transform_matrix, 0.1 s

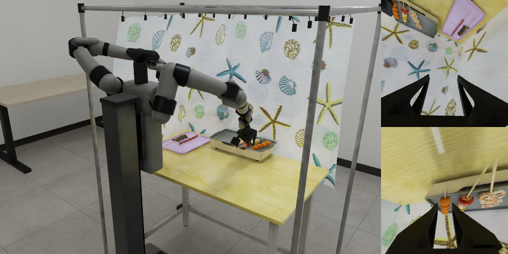R 550 -245 114, 44 -10 -89, 24 97 1, 29. L 308 112 464, 75 13 -65, -35 91 -23, 60. Camera -1026 -1118 858, 72 60 -34, 64 -77 0
right matrix: -0.865 0.240 0.441 0.550 0.218 0.971 -0.102 -0.245 -0.452 0.007 -0.892 0.114; gripper: 0.029
left matrix: -0.564 -0.352 0.747 0.308 -0.399 0.908 0.127 0.112 -0.723 -0.226 -0.653 0.464; gripper: 0.060

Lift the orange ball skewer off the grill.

right matrix: -0.863 0.247 0.441 0.554 0.221 0.969 -0.112 -0.246 -0.455 0.001 -0.890 0.110; gripper: 0.030
left matrix: -0.563 -0.353 0.748 0.308 -0.399 0.908 0.128 0.112 -0.724 -0.227 -0.651 0.465
